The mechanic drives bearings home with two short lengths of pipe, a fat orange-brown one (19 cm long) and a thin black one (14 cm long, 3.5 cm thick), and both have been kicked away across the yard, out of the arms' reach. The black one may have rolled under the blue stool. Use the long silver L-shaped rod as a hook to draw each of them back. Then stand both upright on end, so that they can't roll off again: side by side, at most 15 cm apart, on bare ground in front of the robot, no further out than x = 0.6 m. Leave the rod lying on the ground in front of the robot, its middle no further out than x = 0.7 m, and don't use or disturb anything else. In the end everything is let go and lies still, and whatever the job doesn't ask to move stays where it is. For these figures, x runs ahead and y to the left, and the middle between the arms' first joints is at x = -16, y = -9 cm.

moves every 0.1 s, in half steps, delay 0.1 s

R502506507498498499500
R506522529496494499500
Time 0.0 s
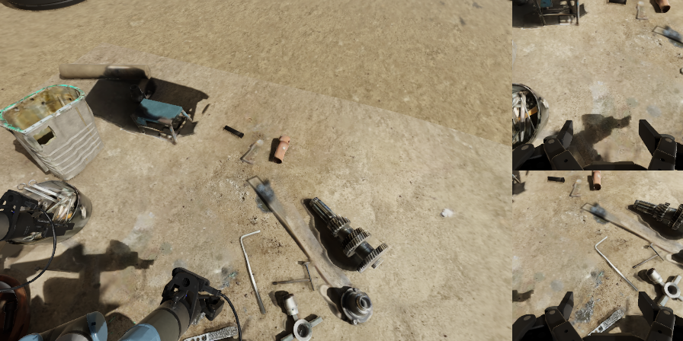C556 R466684281517587547593502462088 L342686331518588544592501462087

R513548560490486497500
R522578588487480496500
R533610606483472495500
R543640615480468496500
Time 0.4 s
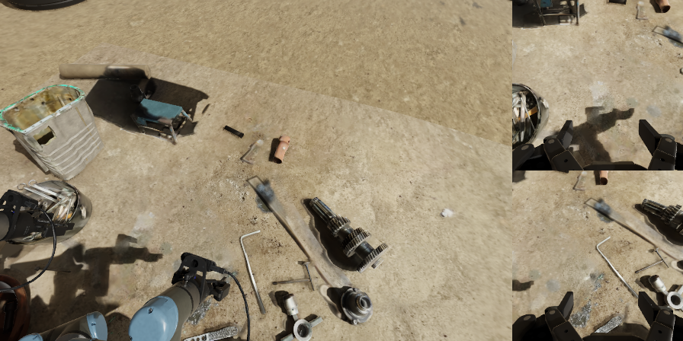C556 R469693292515589543596498471088 L342686331518588544592501462087

R554668614478464496500
R561692604480462498500
R566712587481460501500
R568722564482460503500
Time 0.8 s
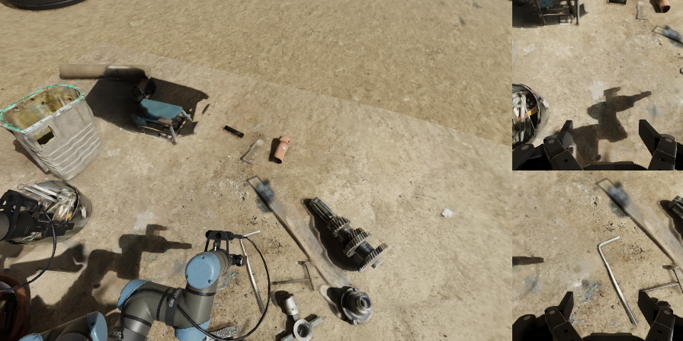C556 R478724312508594534600494494088 L342686331518588544592501462087

R565722542484460504500
R557714519488464505500
R547696504490468505500
R536666492492474506500
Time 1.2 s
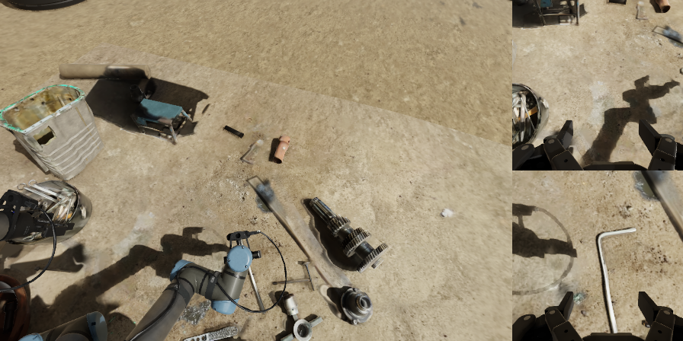C556 R490763319499596526598497518088 L342686331518588544592501462087

R525626487494480505500
R514578488497488503500
R506536493
R502510499
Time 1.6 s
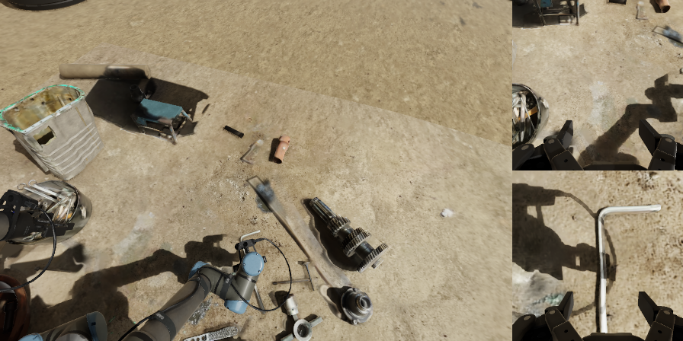C556 R494783317493597523596500529088 L342686331518588544592501462087

hold
hold
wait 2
R499502502500500500460
R498504501500500500460
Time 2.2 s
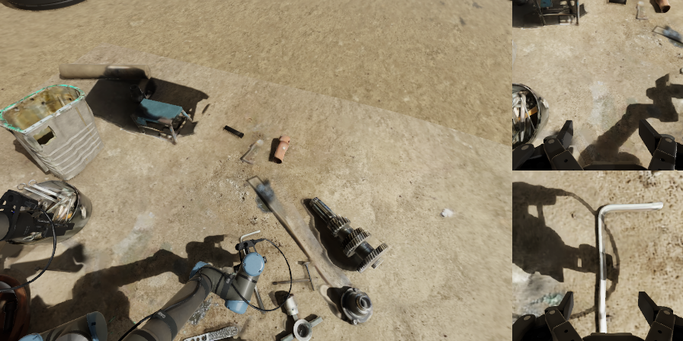C556 R494784317493597523596500530087 L342686331518588544592501462087

R498504499500500500460
R496504499500500500464
R497506497500502500480
R496508499500502500487
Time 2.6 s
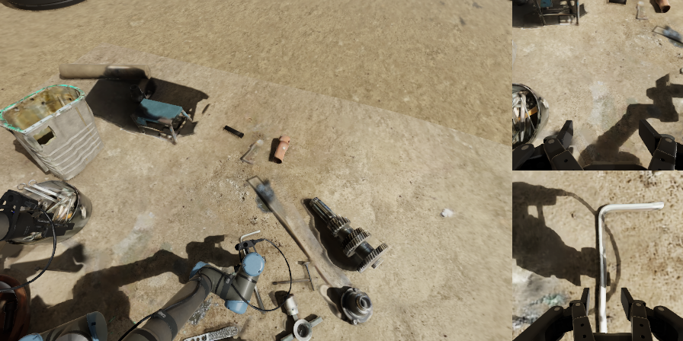C556 R494785317493597523596500529041 L342686331518588544592501462087

R498506499
R498506499
R499506498
R498506499
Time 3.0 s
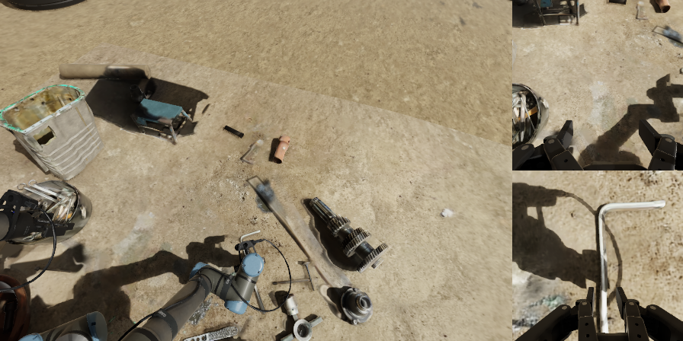C556 R494786317493597523596500529034 L342686331518588544592501462087

R500506500
R500506500
R500506500
hold
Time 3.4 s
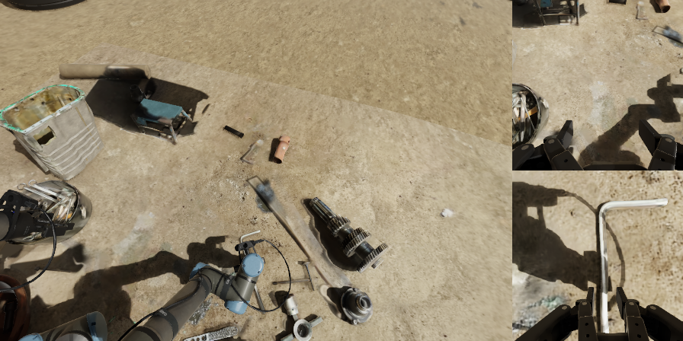C556 R493787317493597523596500529034 L342686331518588544592501462087

R501506498
R501506498
R499508498
R499504498
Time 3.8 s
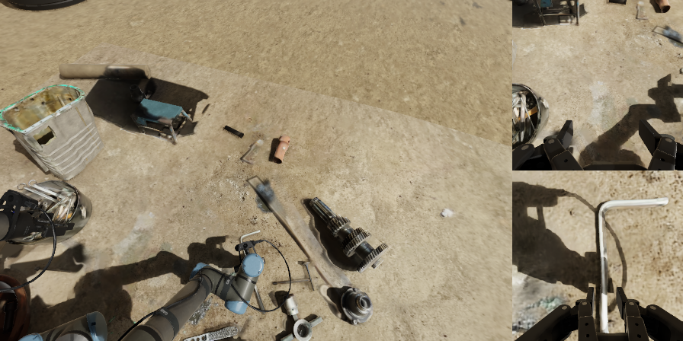C556 R494787317493597523596500529034 L342686331518588544592501462087

R499506498
R500506500
R500508500
R500506500
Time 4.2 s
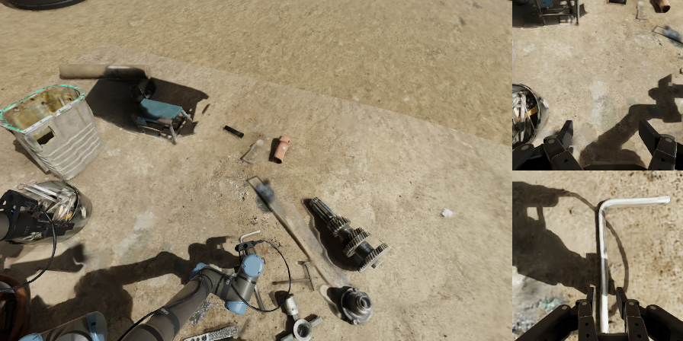C556 R494788317493597523596500529034 L342686331518588544592501462087

R500504500
R500504500
R499506498
R499506498
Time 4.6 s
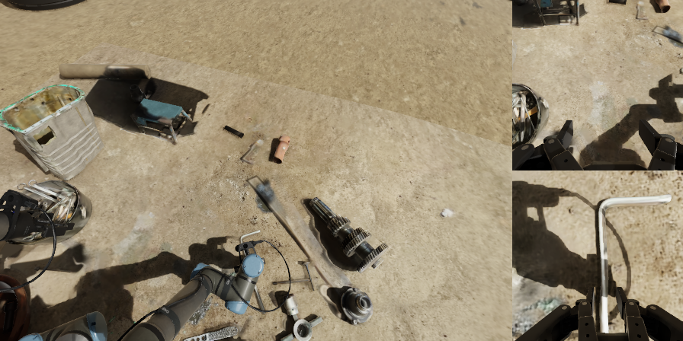C556 R494789317493597523596500529034 L342686331518588544592501462087

R499506498
R500506500
R500506500
R500506500
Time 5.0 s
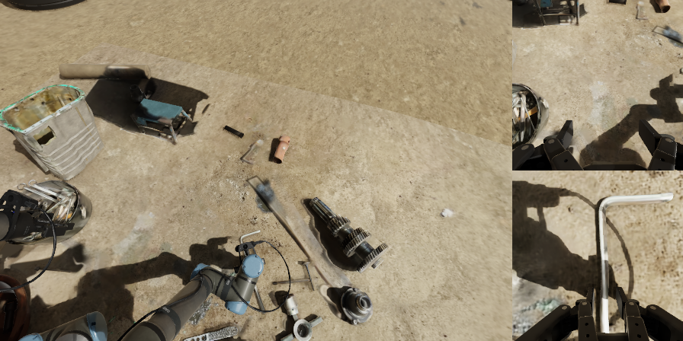C556 R494790317493597523596500529034 L342686331518588544592501462087

R500506500
R500500500
R500500500
R499498498
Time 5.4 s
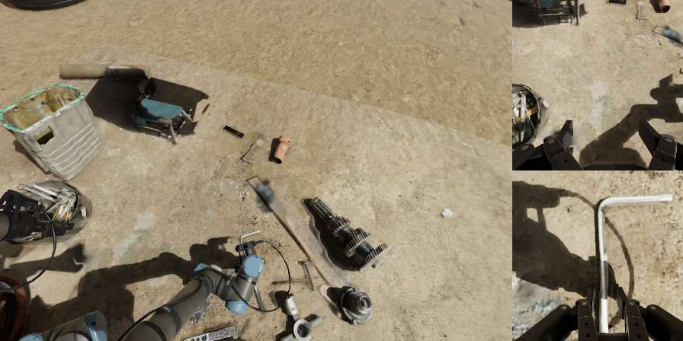C556 R494790318493597523596500529034 L342686331518588544592501462087

hold
R500498500500500500466
R500498500500500500466
R500498500500500500467
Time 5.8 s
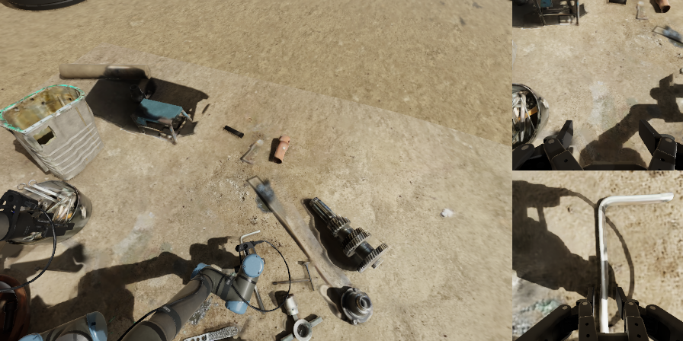C556 R494790318493597523596500529025 L342686331518588544592501462087

R499496498500500500483
R498498499501500498483
R498496499501500498483
hold
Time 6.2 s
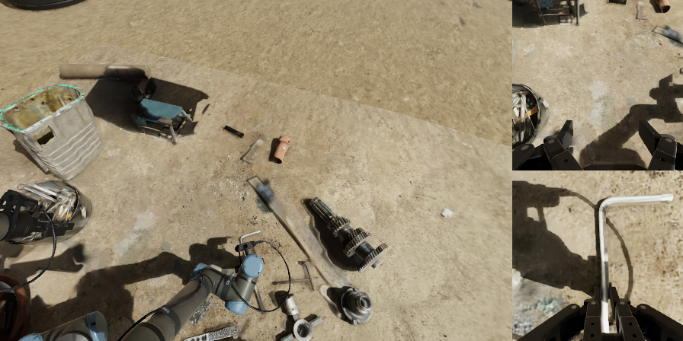C556 R493790317493597523596500529016 L342686331518588544592501462087

hold
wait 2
R500450500
R500402500
R501410502
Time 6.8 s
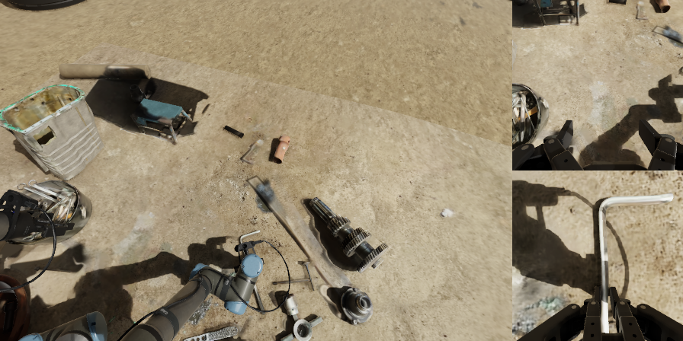C556 R493785317494597523596499529016 L342686331518588544592501462087

R501460502
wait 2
R500500508
R498498535499502502490
R493496573
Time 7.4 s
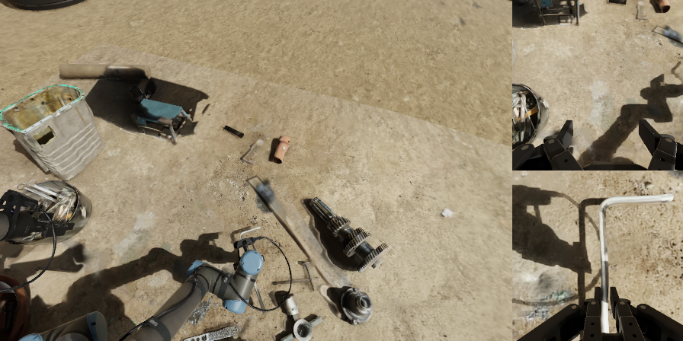C556 R493777318494597523596499529016 L342686331518588544592501462087

R485494612499506502490
R472494644498506499490
R459494671498510499490
R441498691498510499490
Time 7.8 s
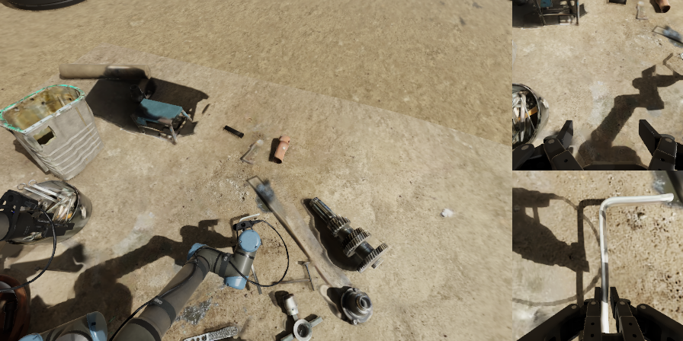C556 R490776339494597523597500525016 L342686331518588544592501462087

R423502702498512499490
R403506707498510499490
R384510705498510499490
R366514696500512500490
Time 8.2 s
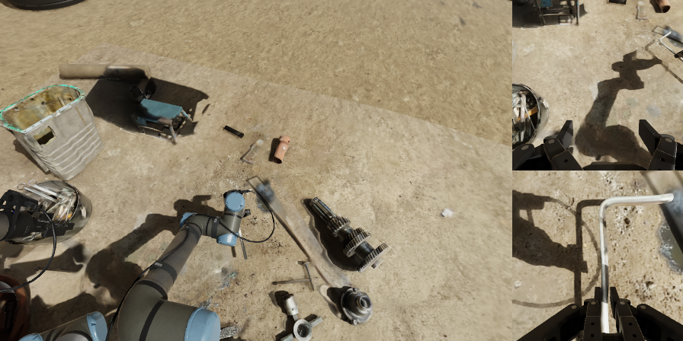C556 R476776375496597522598500519016 L342686331518588544592501462087

R354518682500512500490
R345520662500512500490
R345522642500510500490
R350524618502510501490
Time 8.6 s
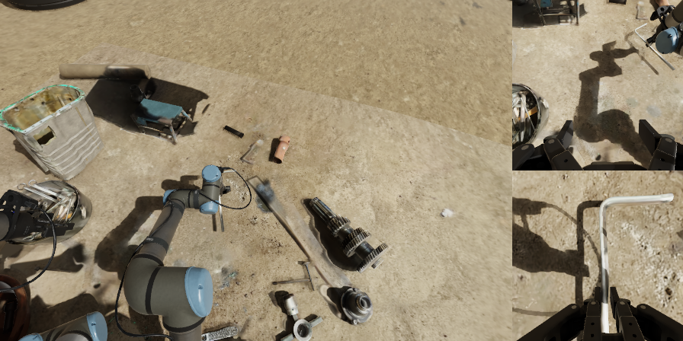C556 R450778408498597523599499512016 L342686331518588544592501462087

R365524595502508501490
R385520572499506502490
R412516549499504502490
R446512528
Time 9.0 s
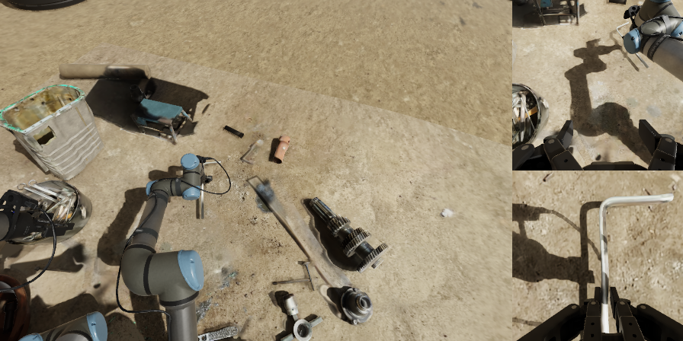C556 R426782425498597524600500507016 L342686331518588544592501462087

R476508512
R493502504
hold
hold
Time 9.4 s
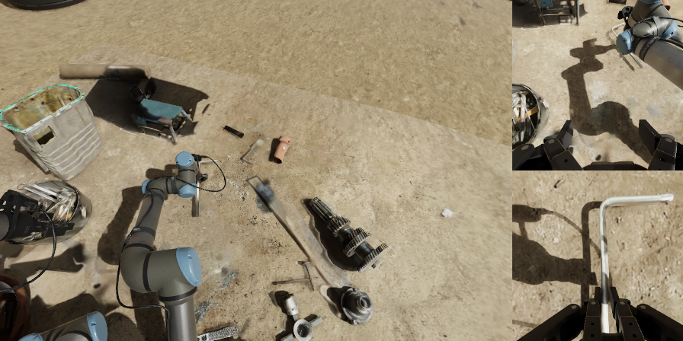C556 R421783427498597524600501506016 L342686331518588544592501462087

hold
R500514500
R500524500
R500524500
R501520498
R501518498
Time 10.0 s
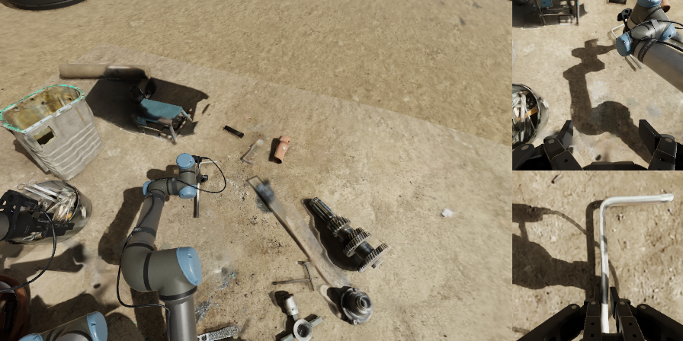C556 R421786427498597524600500506016 L342686331518588544592501462087

R501520498
R500516500
R500512500500502500540
R500508500500502500540
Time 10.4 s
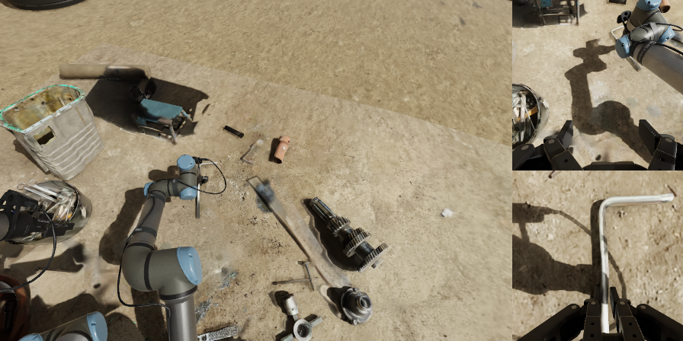C556 R421788427498597524600500506016 L342686331518588544592501462087

R500472500501500498540
R501440498500500500531
R500394500500500500518
R499372502500500500506
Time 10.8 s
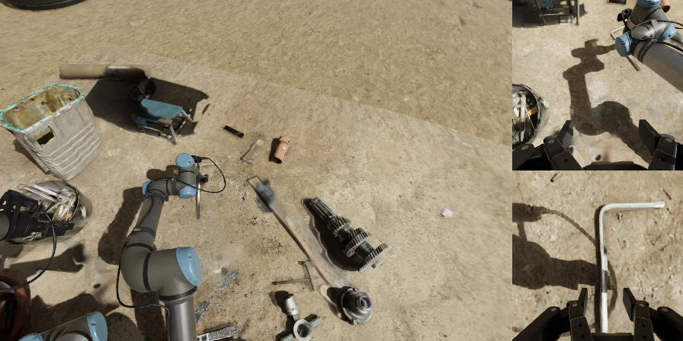C556 R421783427499597524600500505055 L342686331518588544592501462087

R502408501
R500458500
R500496500
hold
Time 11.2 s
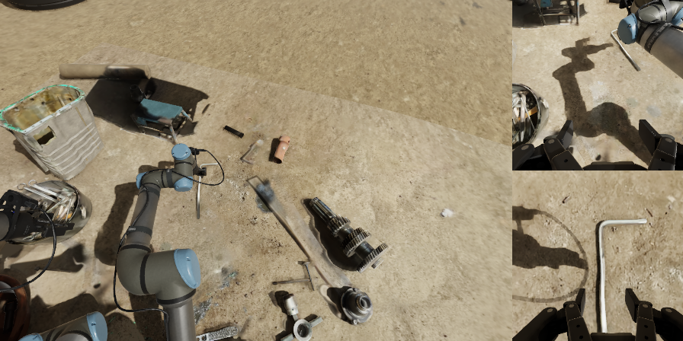C556 R421770427499597524600500506058 L342686331518588544592501462087

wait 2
R500500500
R500504500504500501500
R499514502506500502500
R499522502510500501500
R499528502512500502500
R501534498515498500500
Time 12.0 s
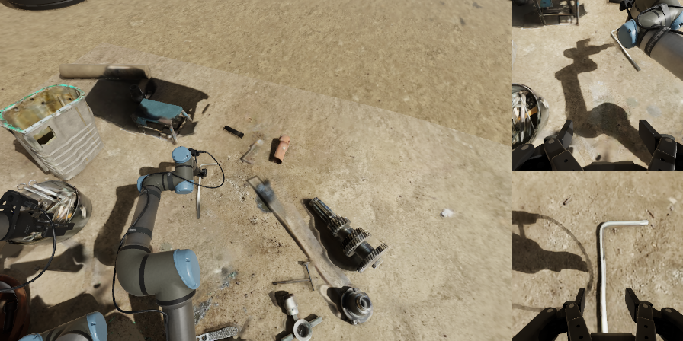C556 R421772427498596528600500506058 L342686331518588544592501462087

R498536493516498501500
R500538487520498502500
R499538481522498502500
R502538473522498502500
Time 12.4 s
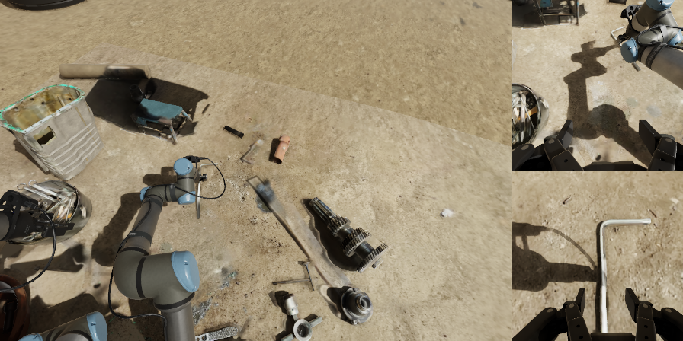C556 R421779426497592538600500507058 L342686331518588544592501462087

R503536463522498502500
R503530455524498503500
R503526447525498501500
R506520439525498501500
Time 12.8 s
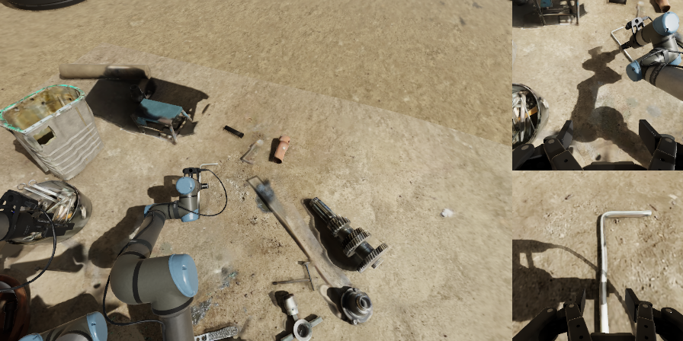C556 R422785419495585552600501508058 L342686331518588544592501462087

R508514431525498501500
R508508425524498503500
R509502419522498502500
R510498417522500502500
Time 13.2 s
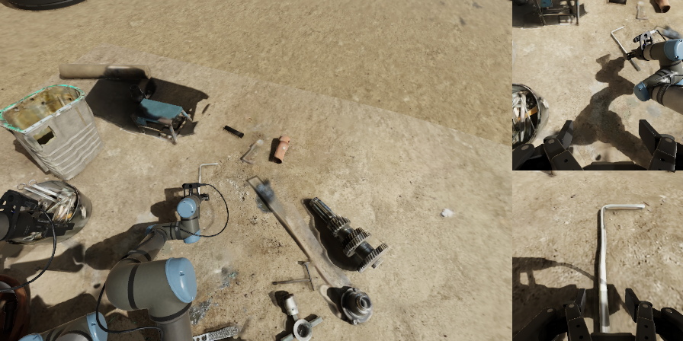C556 R423787407494576564600501509058 L342686331518588544592501462087

R509492419520500502500
R510488424518500501500
R509486429516498501500
R509486436515498500500
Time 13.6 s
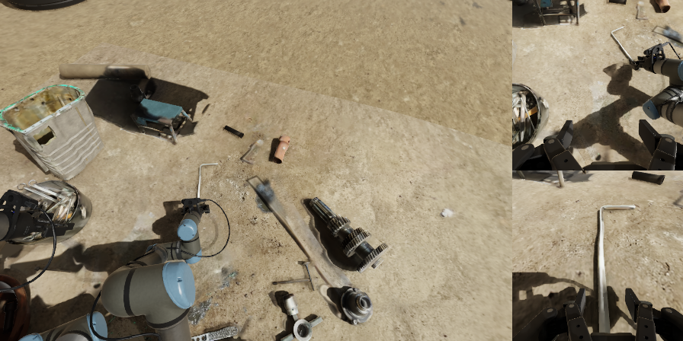C556 R425786393493568573600501510058 L342686331518588544592501462087

R506488445513500500500
R504488459508500500500
R503494476
R501498490
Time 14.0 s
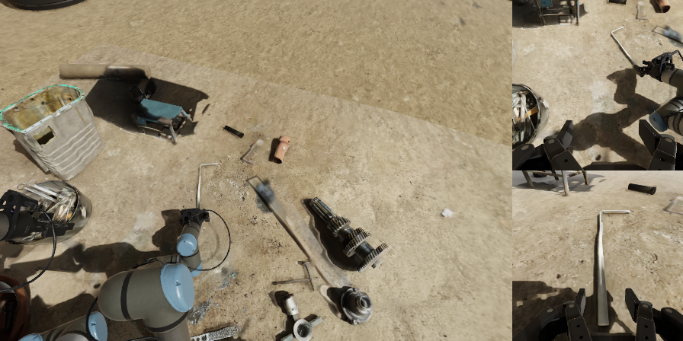C556 R426783383492562578599500510058 L342686331518588544592501462087

hold
hold
hold
hold
R496506507502500501476
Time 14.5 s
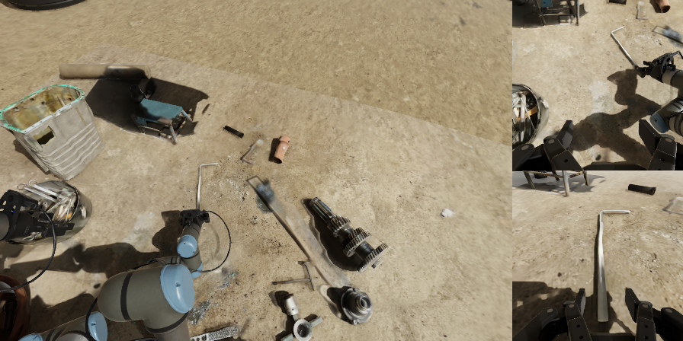C556 R426783383492562578599500510058 L342686331518588544592501462087

R492512512502500501476
R490518514500500500476
R493522508498500499493
R497522503
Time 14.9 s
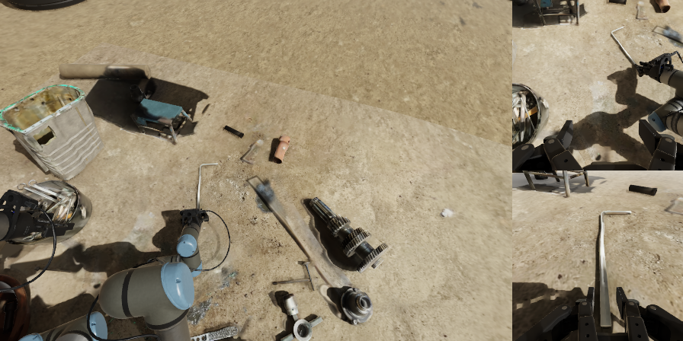C556 R425785384492561579599500510034 L342686331518588544592501462087

R500518500
R500512500
R500512500
R500512500500500500466
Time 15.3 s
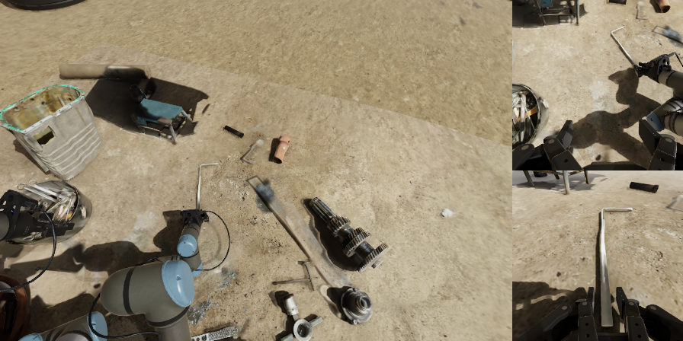C556 R425787385492562578599500510034 L342686331518588544592501462087

R500508500500500500466
R500504500500500500467
R500504500500500500483
R500504500500500500485
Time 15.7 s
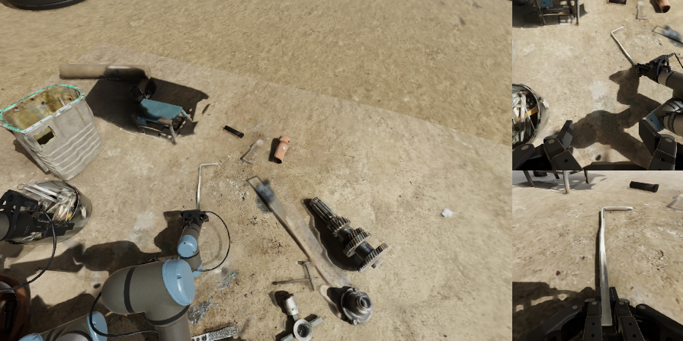C556 R425788385492561578599500510015 L342686331518588544592501462087

R500504500500500500485
R500504500498500499485
hold
hold
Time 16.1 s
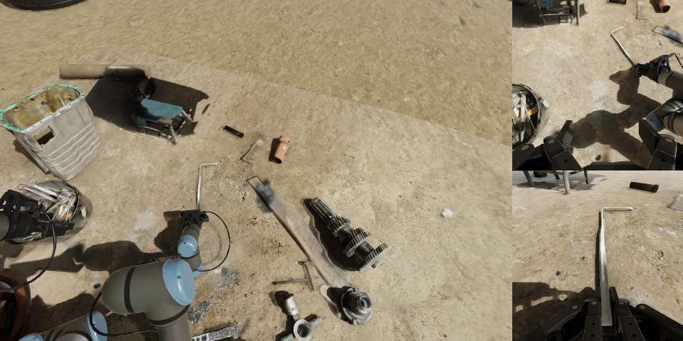C556 R425788385492561579599500510015 L342686331518588544592501462087

hold
hold
R500478500
R500452500
R500452500
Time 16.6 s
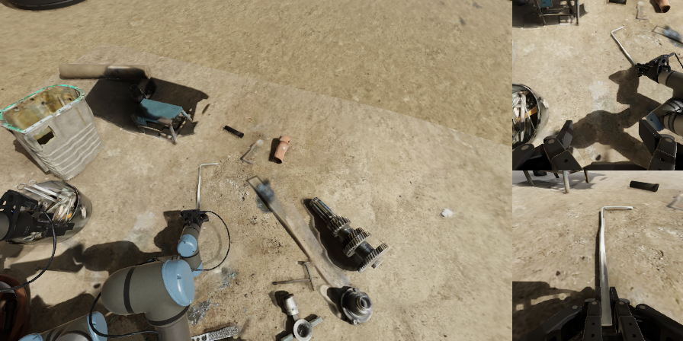C556 R425786385492562578599500510015 L342686331518588544592501462087

R500474500
hold
hold
hold
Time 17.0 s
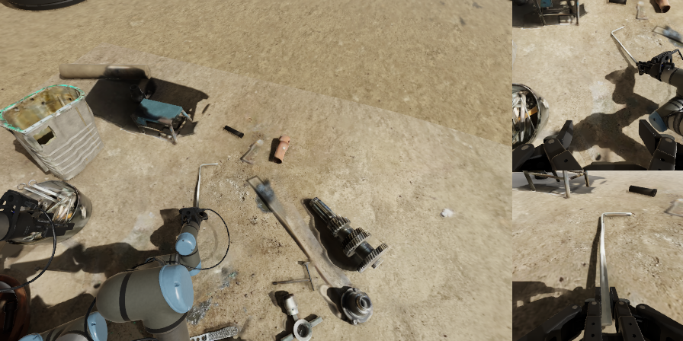C556 R425782385492562578599500510015 L342686331518588544592501462087

R498498506
R498500520
R495502544502502501490
R492508569
R491512587500504500490
R487514605
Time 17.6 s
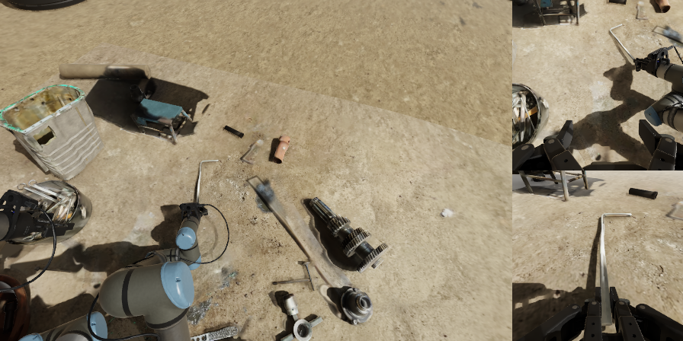C556 R424782393493561579600500509015 L342686331518588544592501462087

R488514617498504499490
R485514627500504500490
R486512631500506500490
R485512635
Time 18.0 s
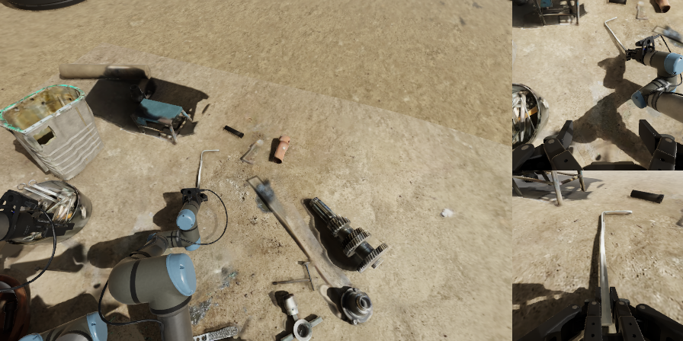C556 R422784414495562579600500507015 L342686331518588544592501462087

R485510635500506500490
R486510631
R488508624499506502490
R488504616499504502490
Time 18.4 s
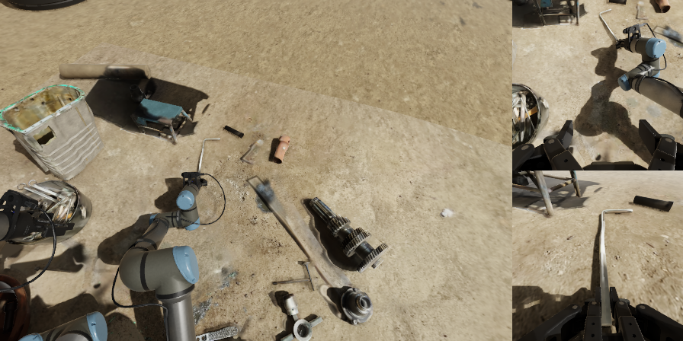C556 R419785438497561579600500504015 L342686331518588544592501462087

R491502606500506500490
R493500594498506499490
R494500582
R494500569500504500490
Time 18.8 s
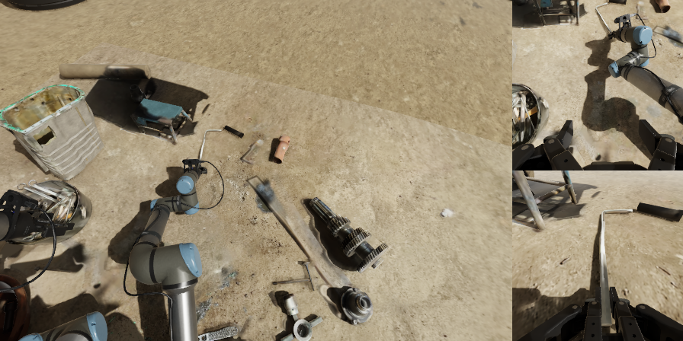C556 R417785457499562579600500501015 L342686331518588544592501462087

R495500559500504500490
R498498548
R497496537500504500490
R498500527
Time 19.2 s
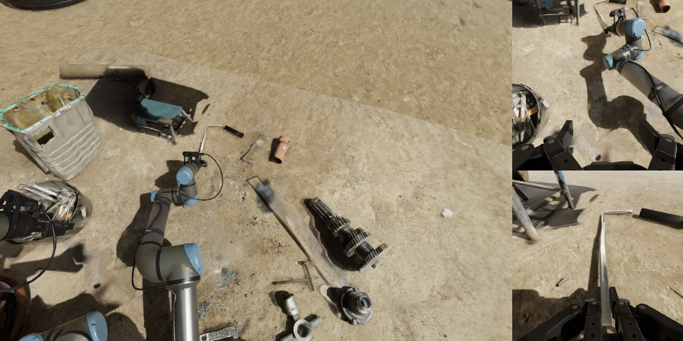C556 R416784468501562579600500499015 L342686331518588544592501462087

R501500519
R499502510
R499502504
hold
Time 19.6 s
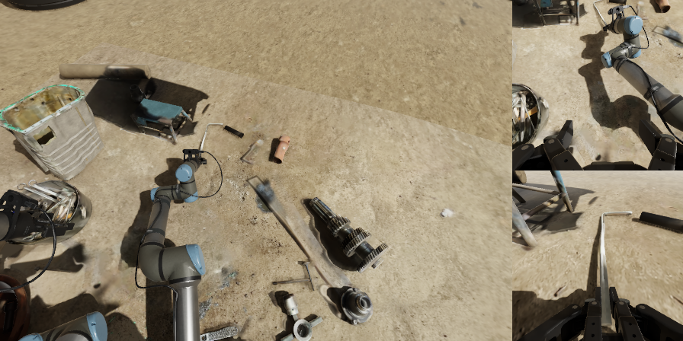C556 R416783471502561579600500497015 L342686331518588544592501462087

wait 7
R513502500
R525502499500502500490
R536502498
R528500498
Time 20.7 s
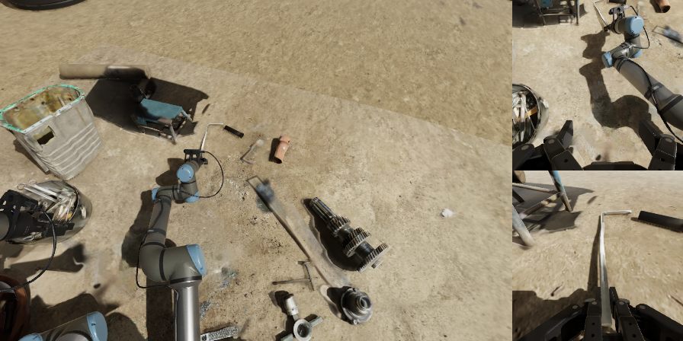C556 R418784471502562579600500497015 L342686331518588544592501462087

R526500497
R528496498
R536492498500502500490
R529490500
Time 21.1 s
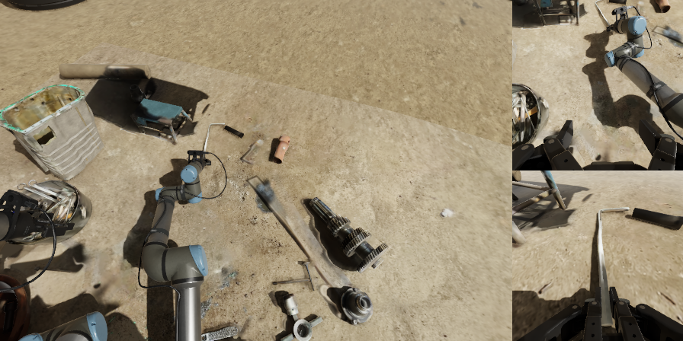C556 R423786470503562578600500497015 L342686331518588544592501462087

R527490500
R529490500
R536492498502502501490
R529492500
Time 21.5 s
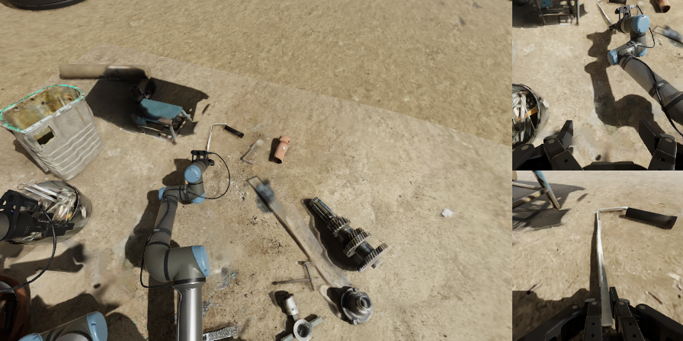C556 R428785470503562578600500496015 L342686331518588544592501462087

R529492500
R529490500
R536498498500502500490
R528498498
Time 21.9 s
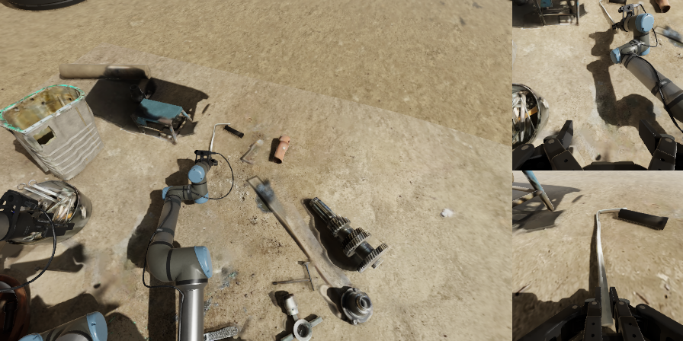C556 R433785470504562578600500495015 L342686331518588544592501462087

R530496498
R530498498
R538498499500502500490
R528498498
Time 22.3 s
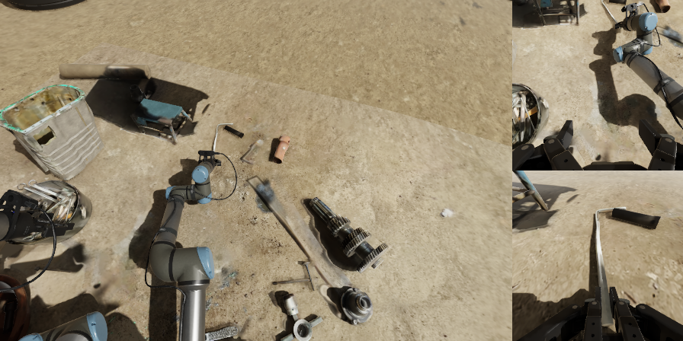C556 R438785469504562578600500494015 L342686331518588544592501462087

R524500488
R520500481
R523494478502502499490
R513488477
